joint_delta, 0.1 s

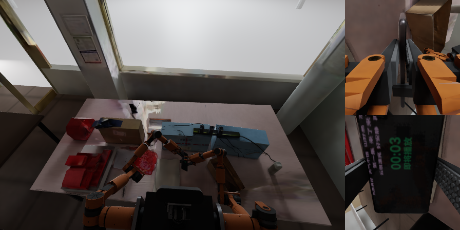R joints 128 -95 -87 -74 42 106 16, 450 -40 201, 1 71 -71, -2 -71 -71, 69. L joints -129 -99 125 -69 -58 85 -37, 509 -31 226, -18 -70 -69, 0 -70 71, 7. Camera -95 13 1419, 66 4 -75, 6 -100 -1

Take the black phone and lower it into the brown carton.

R500501499500501500500482 L500501501500500500499522
